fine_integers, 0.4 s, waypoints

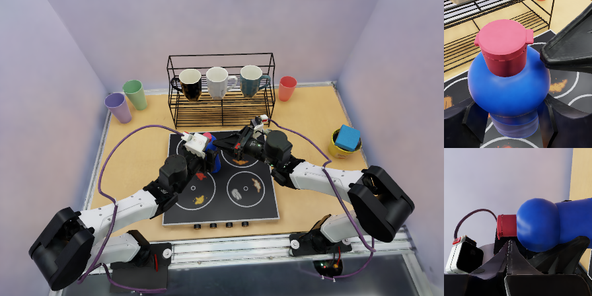R 282 24 251, 56 83 -1, -1 0 -100, 0. L 297 56 186, 83 -54 -13, -55 -84 1, 53. Camera -129 27 879, 52 -2 -85, -7 -100 -2
28242,2426,25133,-15254,4790,-4580,0,29697,5578,18639,20230,-5940,17752,5273

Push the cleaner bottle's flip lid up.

28763,2630,25346,-15191,4829,-4725,0,29696,5579,18640,20232,-5937,17756,1277
